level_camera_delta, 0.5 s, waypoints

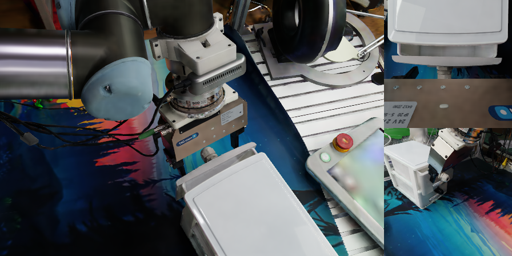R 68 632 267, 19 93 -32, -86 0 -51, 108. Camera 803, 5 89 46, 100 -6 0

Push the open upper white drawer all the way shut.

R509500486500500500500
